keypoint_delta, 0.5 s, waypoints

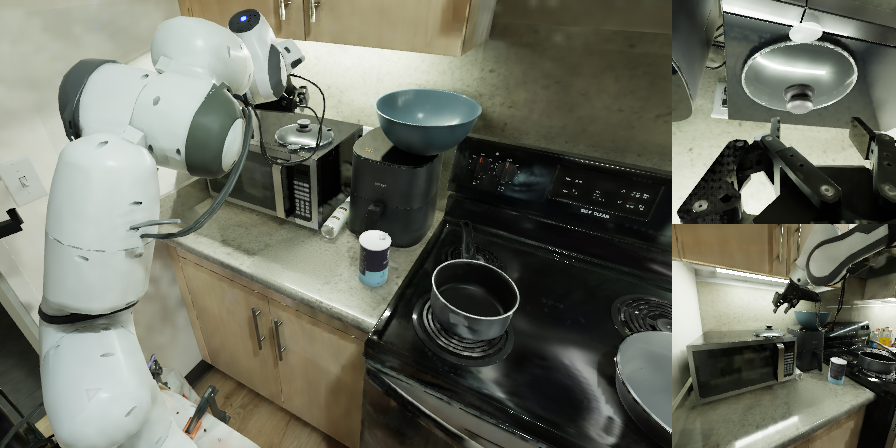R -130 359 1092, 17 73 66, -97 -1 25, 66. Camera 771, 0 58 82, 100 0 0

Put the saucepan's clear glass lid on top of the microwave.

R498500501496500501505500498
